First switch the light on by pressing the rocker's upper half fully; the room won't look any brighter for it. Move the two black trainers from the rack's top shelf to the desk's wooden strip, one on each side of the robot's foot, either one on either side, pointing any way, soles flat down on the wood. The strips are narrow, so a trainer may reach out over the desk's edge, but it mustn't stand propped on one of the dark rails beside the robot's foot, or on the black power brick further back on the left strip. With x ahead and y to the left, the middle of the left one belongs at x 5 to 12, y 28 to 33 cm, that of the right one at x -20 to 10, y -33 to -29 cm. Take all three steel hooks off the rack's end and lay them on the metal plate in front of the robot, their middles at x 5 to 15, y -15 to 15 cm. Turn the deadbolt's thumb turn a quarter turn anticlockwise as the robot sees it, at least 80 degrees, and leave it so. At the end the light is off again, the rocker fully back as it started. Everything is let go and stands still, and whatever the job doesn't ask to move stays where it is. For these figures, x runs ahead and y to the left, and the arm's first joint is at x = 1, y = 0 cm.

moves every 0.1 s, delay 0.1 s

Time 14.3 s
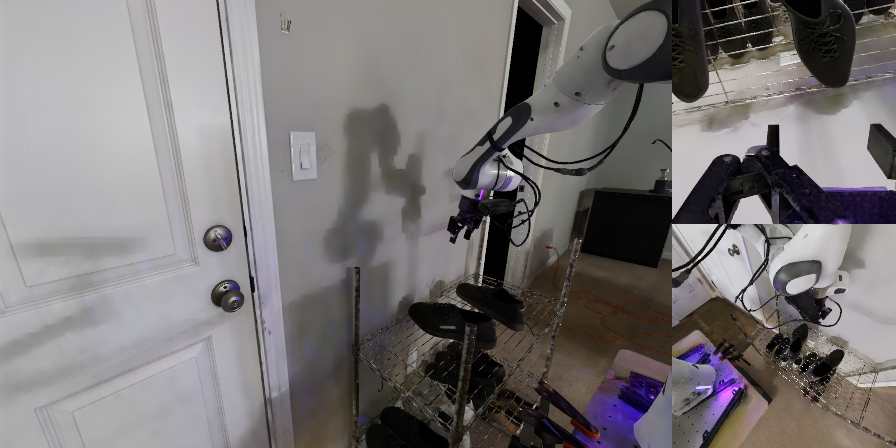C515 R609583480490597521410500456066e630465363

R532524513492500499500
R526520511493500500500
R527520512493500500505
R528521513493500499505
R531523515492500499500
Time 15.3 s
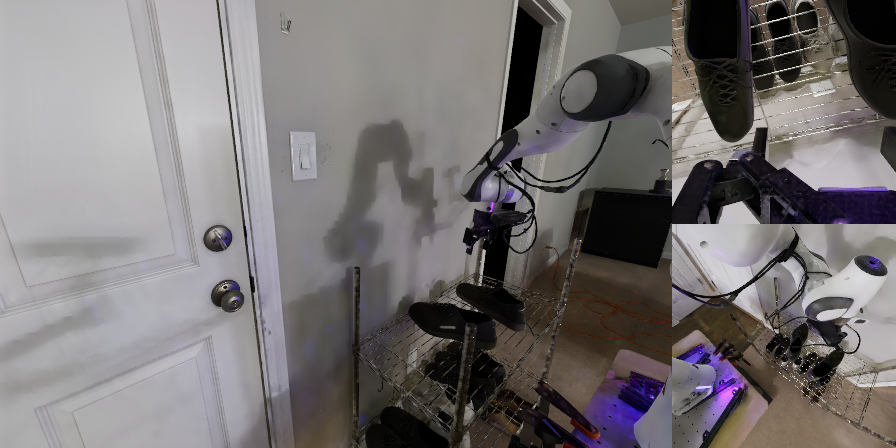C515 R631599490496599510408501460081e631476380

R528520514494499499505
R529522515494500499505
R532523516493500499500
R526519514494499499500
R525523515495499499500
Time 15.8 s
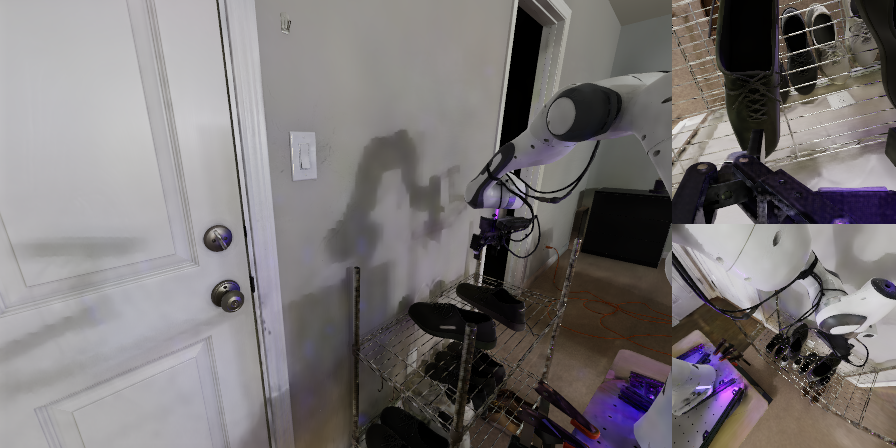C515 R643608496499600505408501462086e634485389

R524526515495499499500
R524529516496498499500
R520524513496498500500
R518523512497498500500
R513519511497498501500
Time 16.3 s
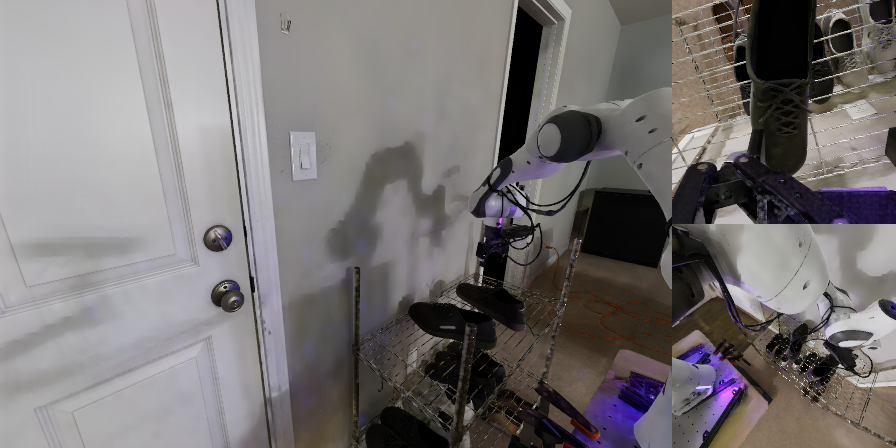C515 R652618501501600502407502463086e636494397

R510516510497498501500
R507514509498498501500
R505511508498498502500
R503509506498498502500
R502506505498498502500
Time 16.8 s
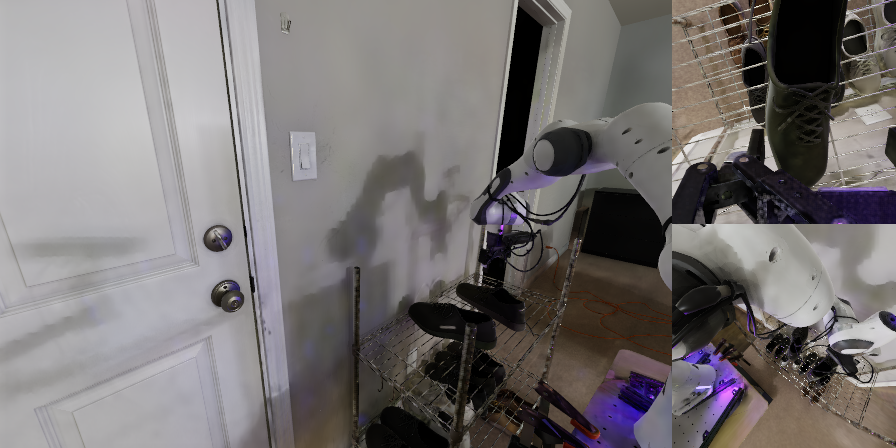C515 R657626504502600501407502463086e638502401

R501505504498498502500
R500505504498498503500
R500505503498498503500
R499503502498498503500
R497501501498498503500
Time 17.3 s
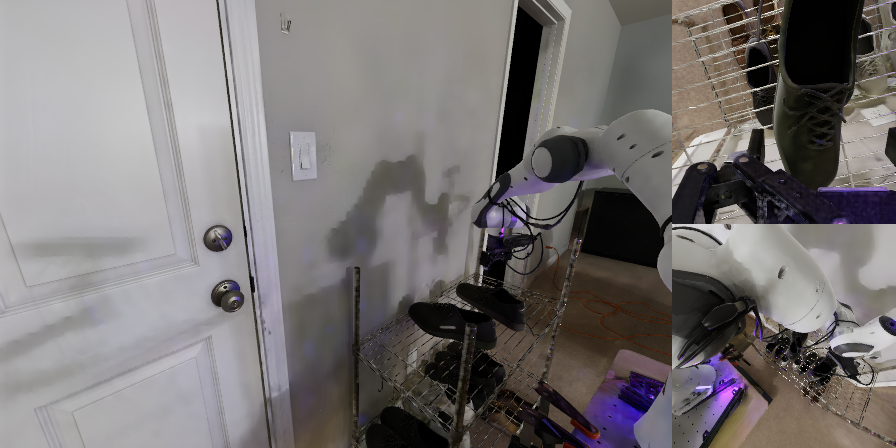C515 R659629505503600501407503463086e639505402

R495498501498498503500
R494497500498498503500
R494496500498498503500
R495497500499498502500
R497498500
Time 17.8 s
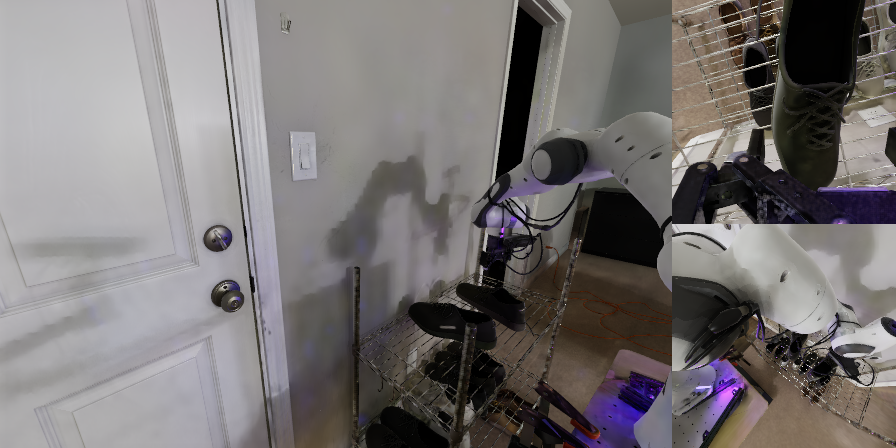C515 R659629506501600500408501462086e640506403

hold
hold
hold
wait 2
R498514504
R496528509
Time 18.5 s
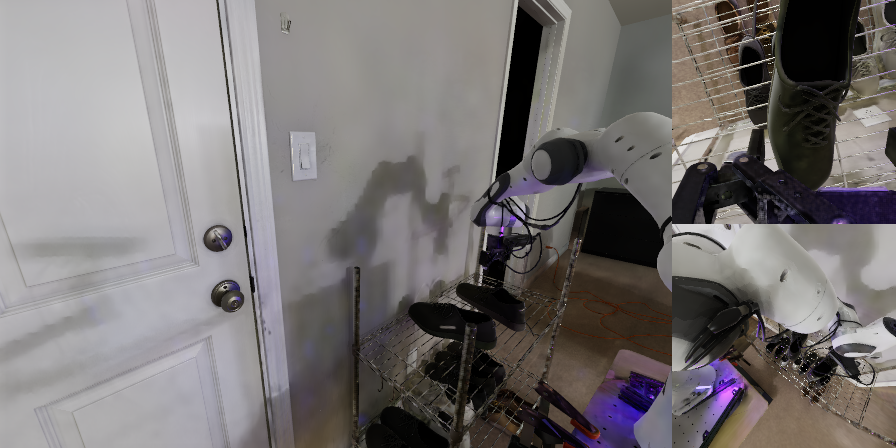C515 R658629506500600500408500461086e640507403

R494538512
R494544514
R495543513
R497538513
R499525512
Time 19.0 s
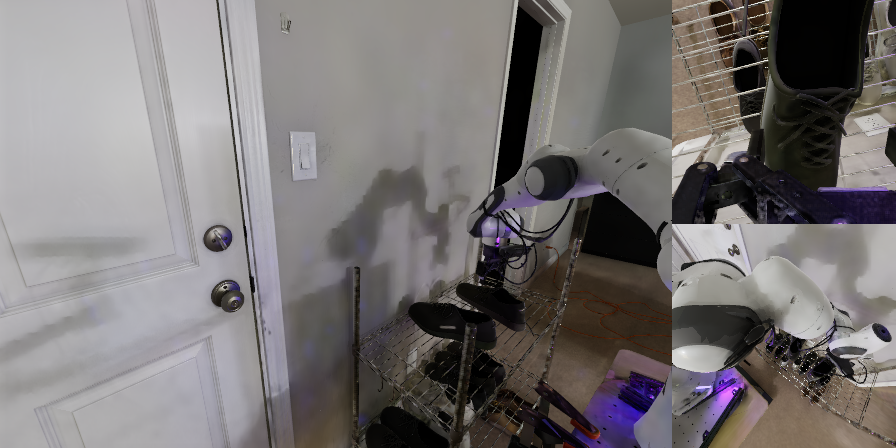C515 R657642506500600497409499459086e639516406

R500521512503502500500
R501517512503502500500
R501517511503502500500
R501513510503502500500
R501512509503503500500
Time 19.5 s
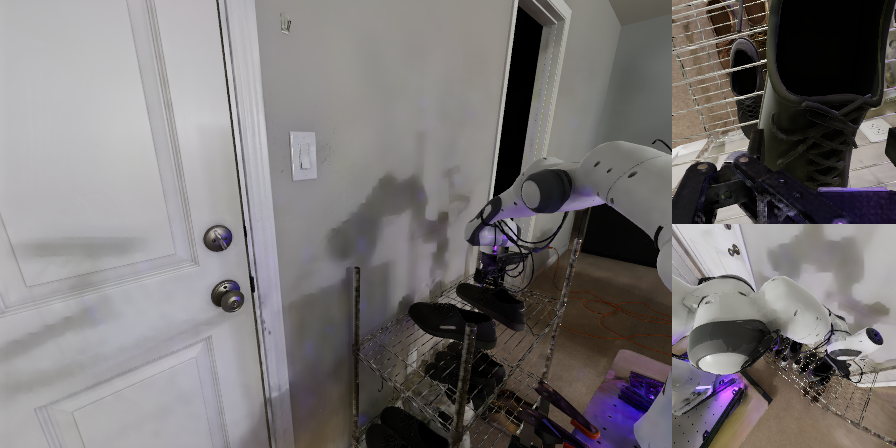C515 R656649507500600497409499459086e640523408

R501511509504503500500
R500510508504503500500
R500511508504503500500
R500511508503503500500
R500511508503503501500
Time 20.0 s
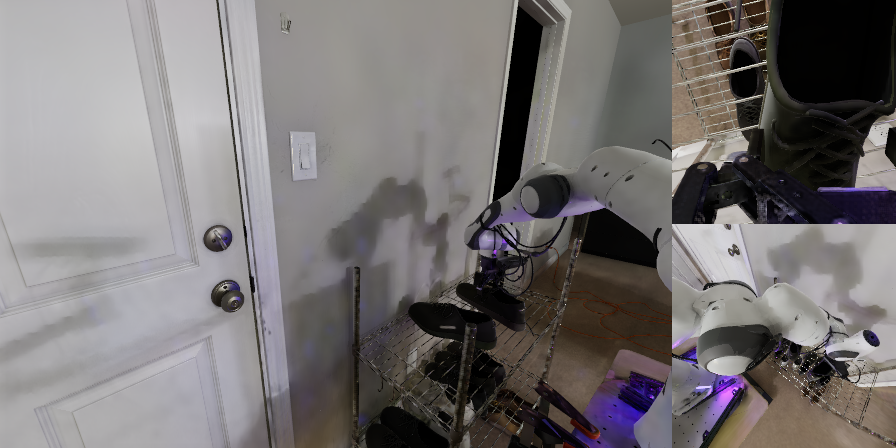C515 R656653507501600497409499459086e640527408

R500509508503503501500
R500507507503502501500
R499504507503502500500
R499503507503502500500
R499502507503502500500
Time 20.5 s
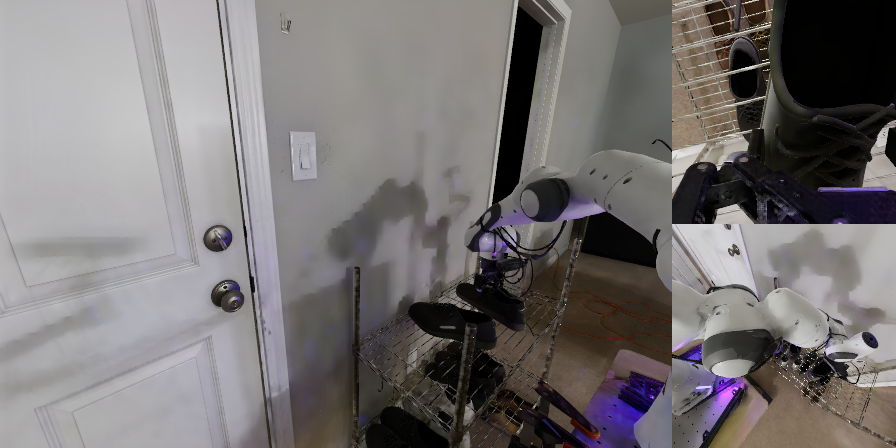C515 R657655508500600497409499459086e640529409

R499502507503502500500
R499502506503502500500
R500501504
R501501502
hold
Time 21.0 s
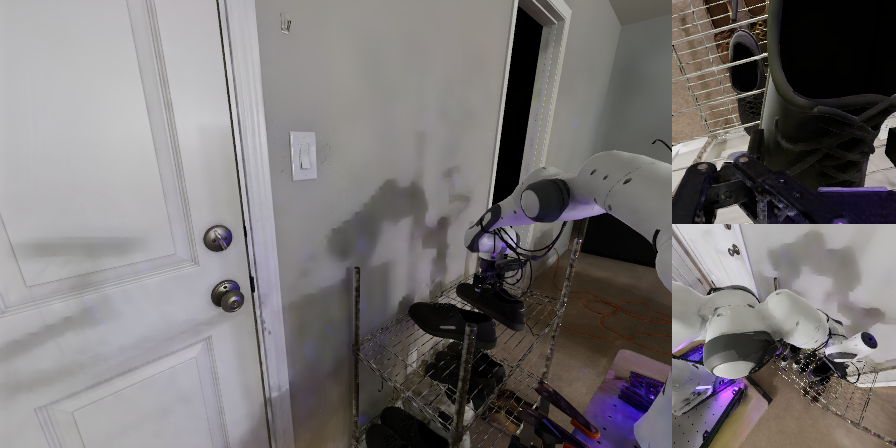C515 R656656509500600500408499461086e641529409

hold
hold
hold
hold
R501499499500500499460
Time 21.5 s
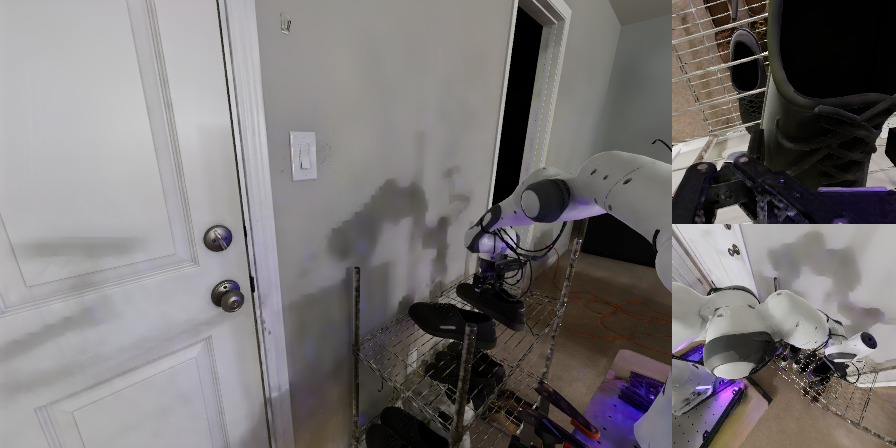C515 R656656510500600500408500461086e641529409

R500499499500500500460
R500499499500500500460
R499500498499500500460
R499500498499500500460
R499500498499500500460
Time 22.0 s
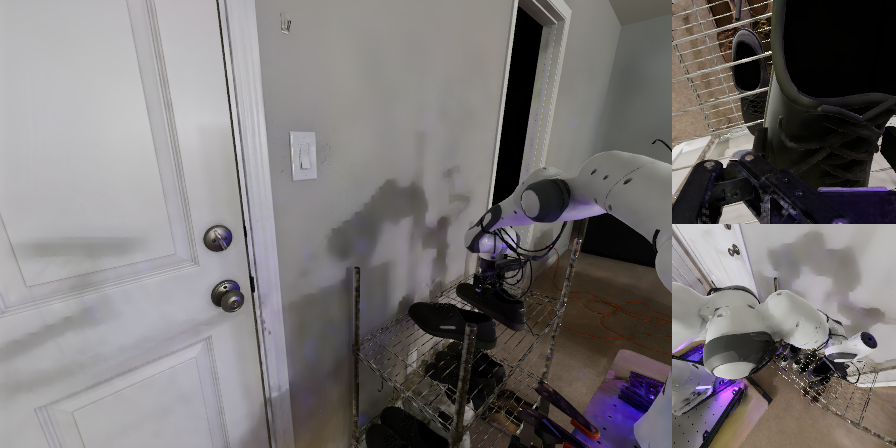C515 R657656510500600500408500461081e641529409

R499500498
R499500498
R499500498
R499500498
R499490498
R499480498
R500464497
R500447496
R501432493
R502422489
R503419486
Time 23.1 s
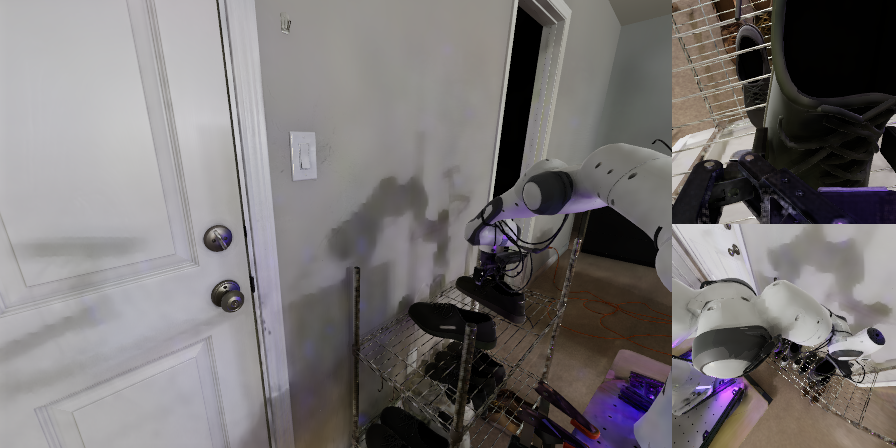C515 R657646512500600501408501461081e641523408

R503420483
R504441482
R503462482
R503481483
R503491485
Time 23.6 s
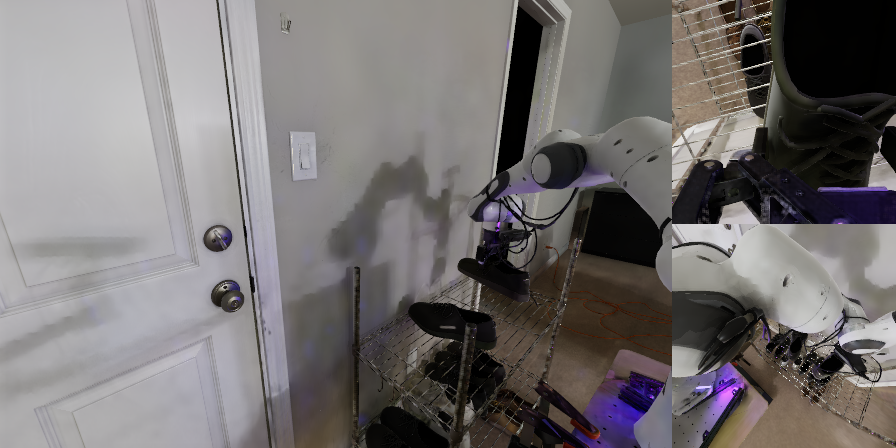C515 R657625511499600501408500461081e641509404

R502493488
R502491491
R502489494
R501490497
R500493498
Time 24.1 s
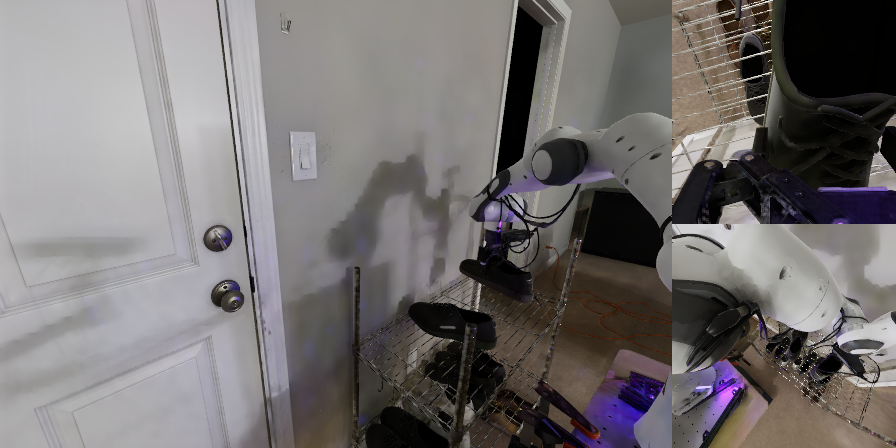C515 R658624508500600499408500461081e640506403

R500497499
hold
R500503500
R500503501
R500502502
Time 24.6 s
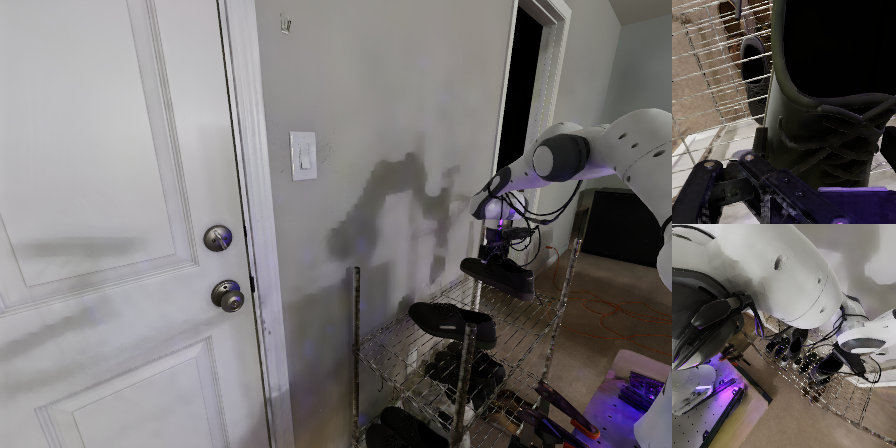C515 R658623507501600499408500461081e640504402

R500502503
R500501503
R500501503
R500501503
R500501503
R504496489
R507491476501498500490
R511486463
R509485466
R508481461501497501490
R508479457502497501490
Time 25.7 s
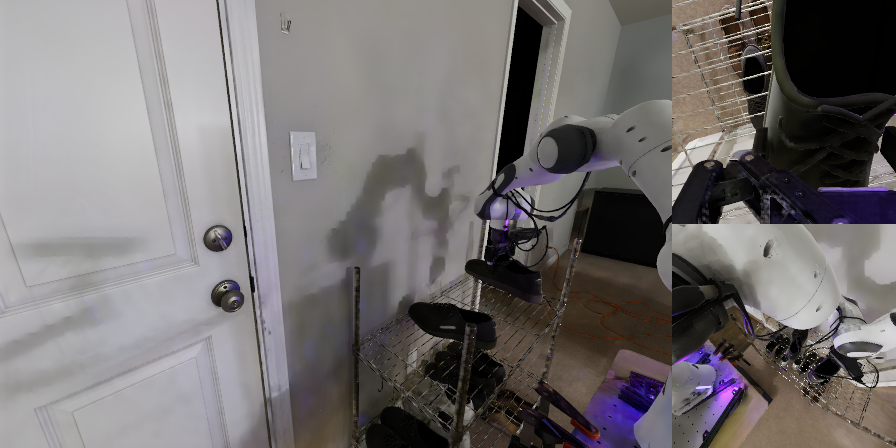C515 R661621501501600498408500461081e640499399

R509478451502497501490
R507482460502497501490
R508481457502497501490
R508481456503497500490
R510480451503496500490
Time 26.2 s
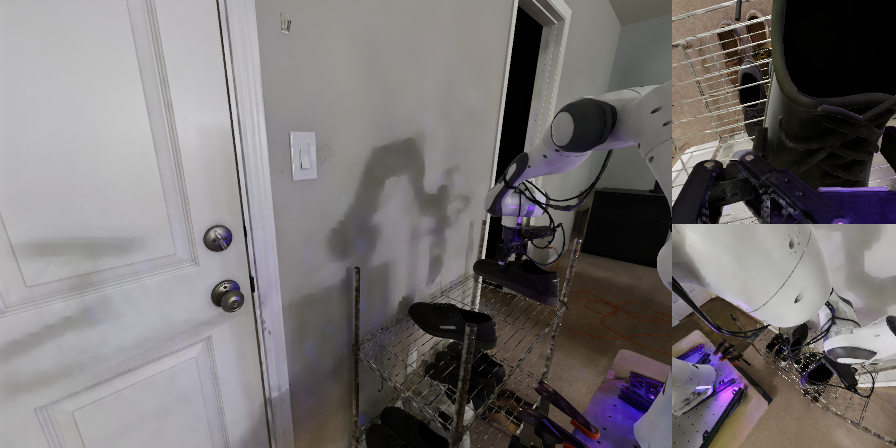C515 R664616488500600497409499459081e641488392

R508483460503497500490
R508483458502496500490
R509483456503496499490
R511483451503496499490
R512484447503496499490
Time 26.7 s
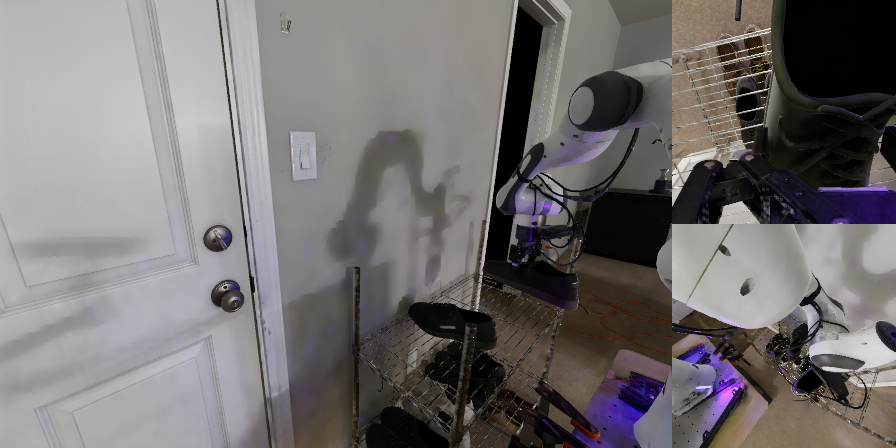C515 R668612475500600497410498457081e642478383

R513484444503496500490
R512485444503496500490
R512487444503496500490
R511489444503496499490
R511490445504496499490
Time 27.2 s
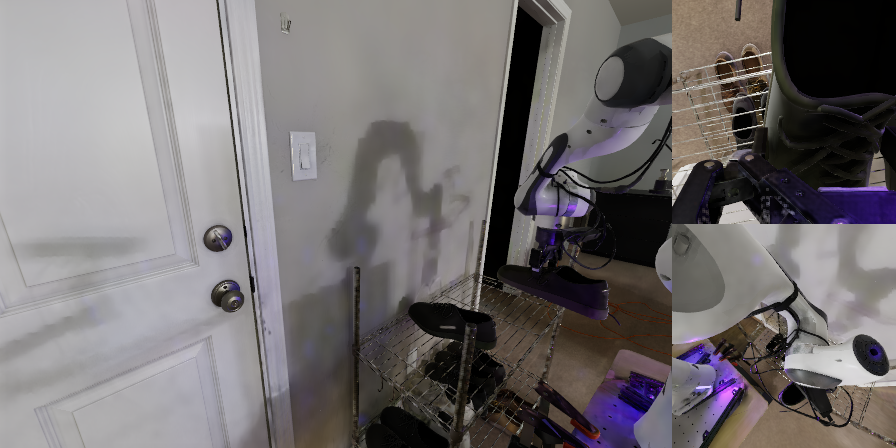C515 R673609457499600497411498455081e644470372

R507491459504496499490
R507491460504496499490
R508492459504496499490
R511493453504496499490
R509493463504496499490
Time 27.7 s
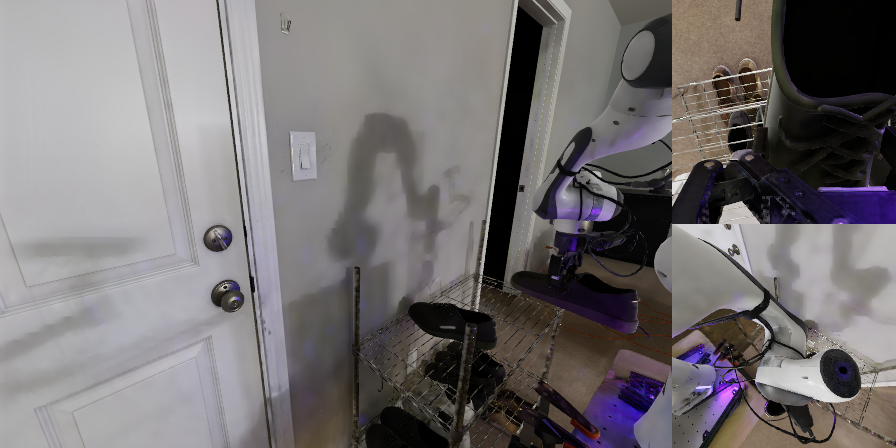C515 R676608442499600497412498453081e645465363

R509492461504496499490
R509492459504496499490
R510492454504496499490
R508493464504497499490
R508492463504497499490
